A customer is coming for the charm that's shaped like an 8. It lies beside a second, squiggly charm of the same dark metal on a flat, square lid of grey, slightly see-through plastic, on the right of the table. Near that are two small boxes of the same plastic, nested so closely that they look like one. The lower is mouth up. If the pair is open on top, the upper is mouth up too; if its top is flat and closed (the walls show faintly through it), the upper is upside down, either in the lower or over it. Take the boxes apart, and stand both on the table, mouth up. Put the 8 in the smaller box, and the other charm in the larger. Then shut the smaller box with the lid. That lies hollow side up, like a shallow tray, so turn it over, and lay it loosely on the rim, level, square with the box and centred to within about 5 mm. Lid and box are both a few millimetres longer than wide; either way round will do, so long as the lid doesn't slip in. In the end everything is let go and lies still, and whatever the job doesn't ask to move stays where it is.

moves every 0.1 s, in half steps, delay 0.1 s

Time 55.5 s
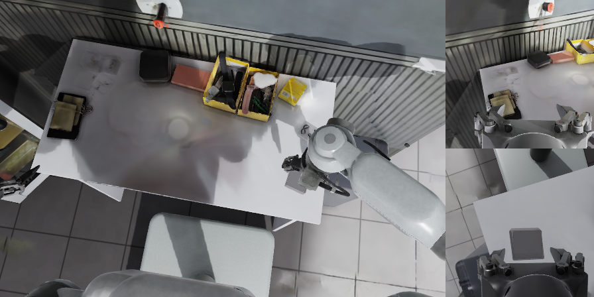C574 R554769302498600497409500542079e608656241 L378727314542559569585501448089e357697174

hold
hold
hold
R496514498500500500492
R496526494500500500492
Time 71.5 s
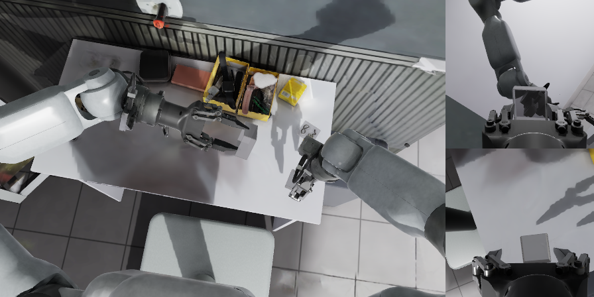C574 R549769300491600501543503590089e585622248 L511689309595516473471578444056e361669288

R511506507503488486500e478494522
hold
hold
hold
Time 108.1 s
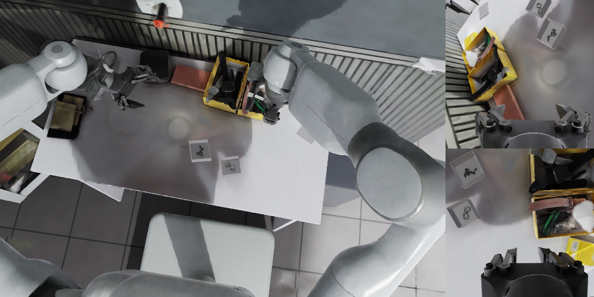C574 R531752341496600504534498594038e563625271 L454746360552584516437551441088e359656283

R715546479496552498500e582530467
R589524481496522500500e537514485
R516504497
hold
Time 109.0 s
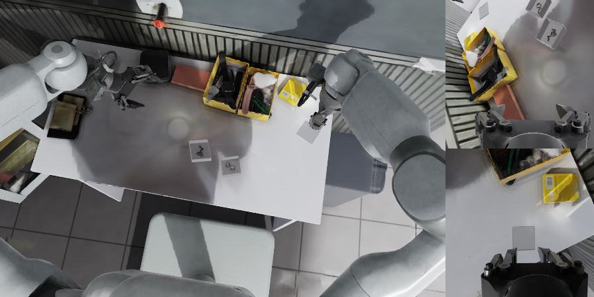C574 R561767341498600504557498582038e575632269 L454746360552584516437551441088e359656283

R499576484e504538524
R498520494
R500498504
hold
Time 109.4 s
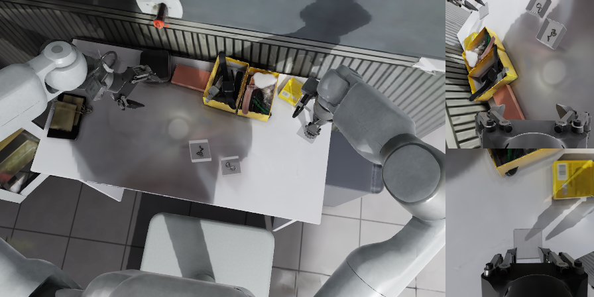C574 R561776338498600502557500582038e576638273 L454746360552584516437551441088e359656283

hold
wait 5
R498504502502500500523
R494508504500500500523
R492512501498498502516e467490517
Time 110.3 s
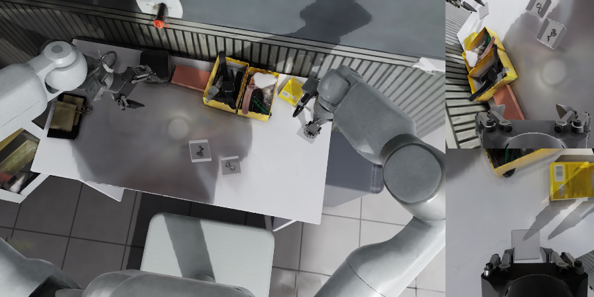C574 R561777339498600503557499582057e574638273 L454746360552584516437551441088e359656283

R492512503e458486521
R504512500
R502514502
R502512496500498498494
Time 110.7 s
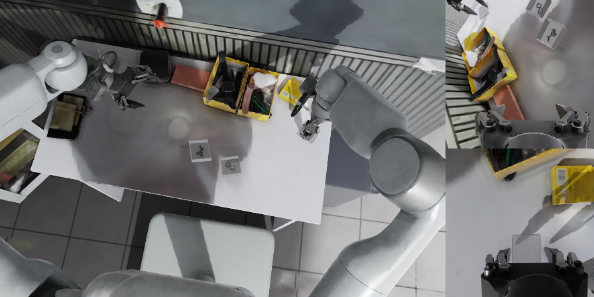C574 R559778340497600503557500582061e570637276 L454746360552584516437551441088e359656283

R500508494500498498494e483494507
R500504496498500500488e483494507
R504500498498500498488
R502500498500500498488
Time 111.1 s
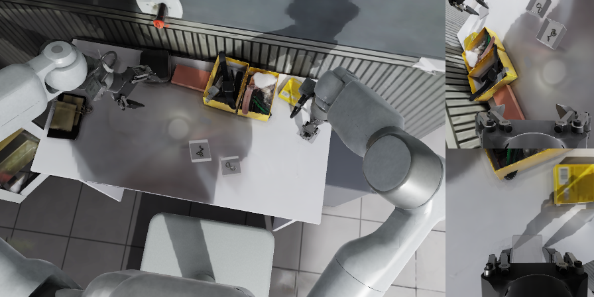C574 R559780340497600503556499583051e569637277 L454746360552584516437551441088e359656283

R500502496500500500488
R500502496498500500494
R500502498498500500494
R502484500500500500494
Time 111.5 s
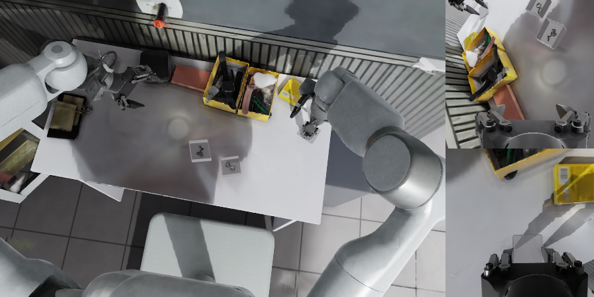C574 R559779340497600503556500583049e568637277 L454746360552584516437551441088e359656283

R502468498500500500504
R500472502
R502488504e486486501
Re486492503
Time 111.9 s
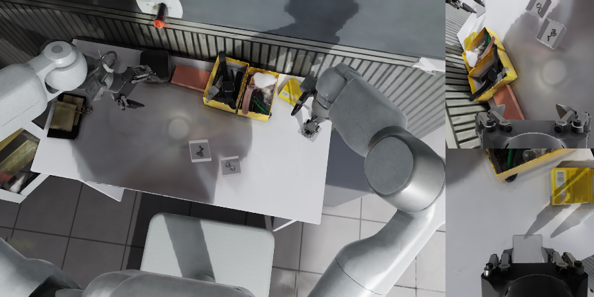C574 R559776340497600503557500582049e568634276 L454746360552584516437551441088e359656283

hold
hold
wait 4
R491498489498502506500e508496493
R466492456496510526500e532490473
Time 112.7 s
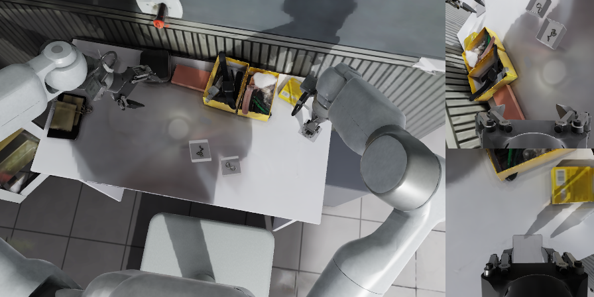C574 R559775339496600502556500583049e568633275 L454746360552584516437551441088e359656283

R429476419492520553500e564482445
R396444396490526577500e590482417
R362400401496530597500e604488394
R349348418504532608500e611500375
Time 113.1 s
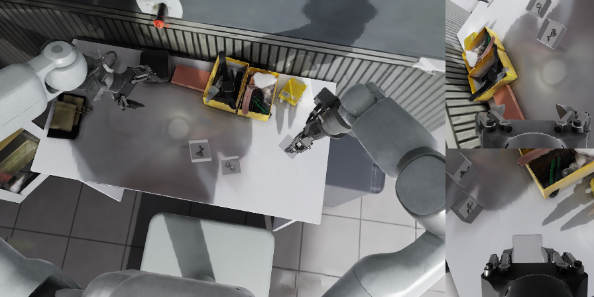C574 R534761321445583502558537572049e582631260 L454746360552584516437551441088e359656283

R354300435511530613500e608516363
R382266453519528613500e598534364
R421260464526526604500e582546373
R459282467525522590500e564552393
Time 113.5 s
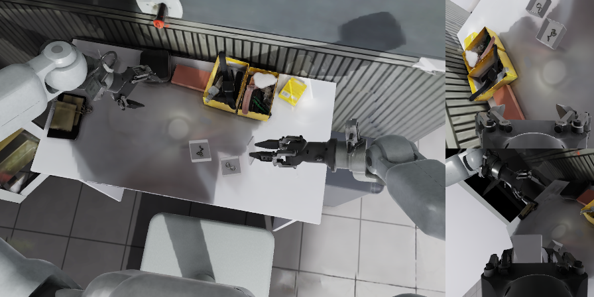C574 R511720312406526521533563570049e598634239 L454746360552584516437551441088e359656283

R486330471521518569500e546548418
R501398482513512541500e526532450
R501460490505504516500e510516479
R502490498
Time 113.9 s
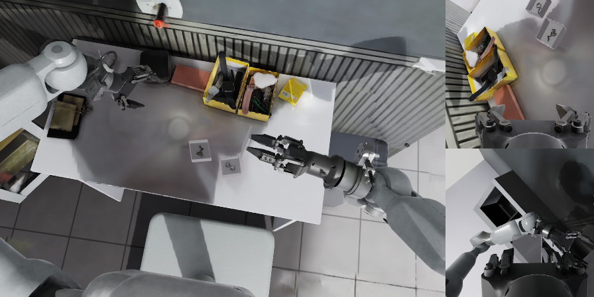C574 R509690308407483532514564576049e607641225 L454746360552584516437551441088e359656283

hold
hold
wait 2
L539486481497504490500e502504502
L629442428489518463500e503512508
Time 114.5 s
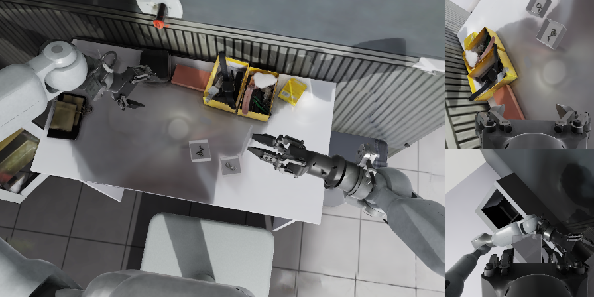C574 R509689308407482532514564576049e607642224 L455746359553583516438551441088e359656283

L718374359481534431500e503524512
L738312313475542414500e505532514
L635378379484526449500e503520510
L599370384484524451500e503520508
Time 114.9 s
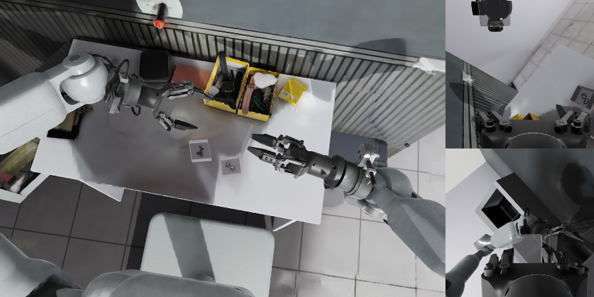C574 R509689307407482532514564576049e607642224 L493718332586550491454569444088e360661285

L602324364475526438500e503526508
L569354386482522451500e503520508
L522444452494510480500e500508502
L503492490
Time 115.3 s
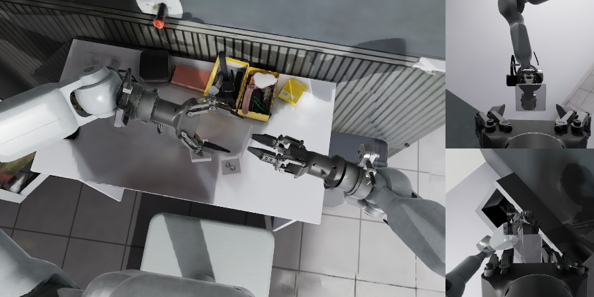C574 R509689307407482532514564576049e607642224 L508690311595517473470575441088e360664287

hold
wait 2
L510502495e504500506
L525506488e513500513
L529508484e515500515
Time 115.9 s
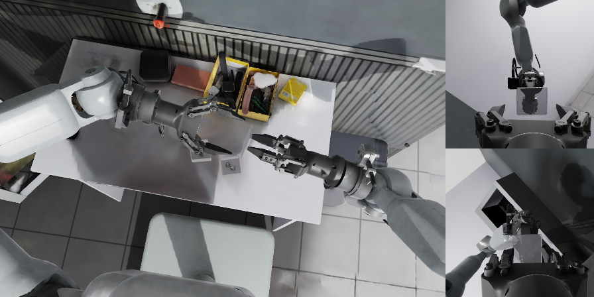C574 R509689307407482532514564576049e607642224 L509689310595516473471575441088e361664287

L515504487e509500509
L504500496
hold
hold
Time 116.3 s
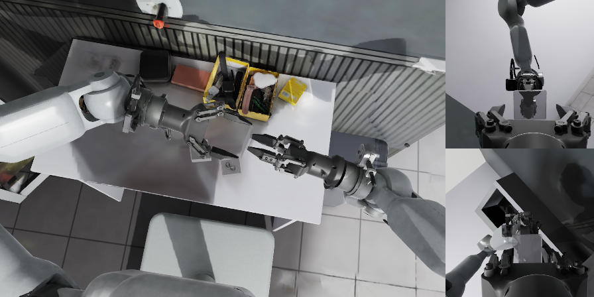C574 R509689307407482532514564576049e607642224 L512690308595516473470575441088e362664289

hold
L502500500498500500494
L500500500498500500494
L500500500500500500488
L500500500500500500488
L500500500500500500488
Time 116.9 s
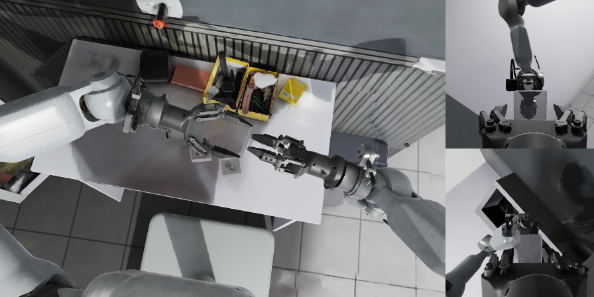C574 R509689307407482532514564576049e607642224 L512690308595516473470575441078e362664289

L500500502500500500488
L500500502500500500488
L500500500500500500488
L500500498500500500488
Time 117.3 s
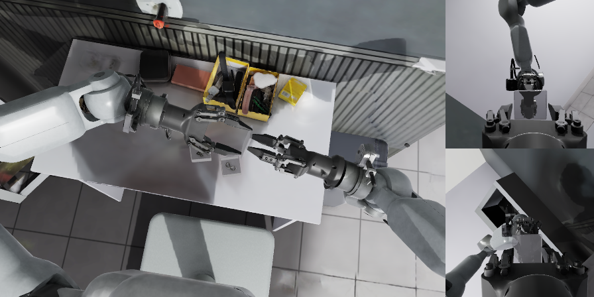C574 R509689307407482532514564576049e607642224 L512690308595516473471575441061e362664289

L500500500500500500488
L500500500500500500488
L500500500500500500488
L500500500500500500494
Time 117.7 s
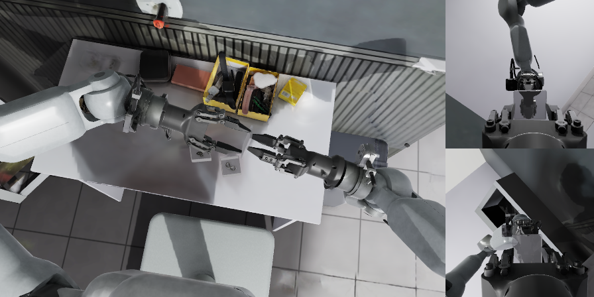C574 R509689307407482532514564576049e607642224 L512690308595516473470575441054e362664289

L500500500500500500494
L500500500500500500494
L500500500500500500504
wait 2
R500500500500500500527
